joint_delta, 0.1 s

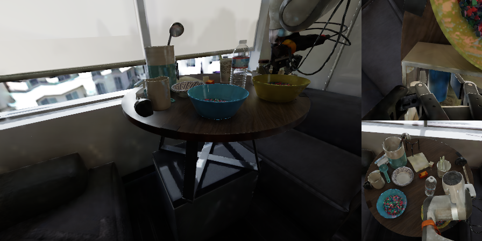R joints -10 -3 -7 -129 -24 127 38, 481 -216 30, -6 -30 -95, 64 72 -27, 36. Camera 203 501 202, 73 -49 -47, -58 -82 -6

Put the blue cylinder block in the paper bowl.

R500500501495500510509464
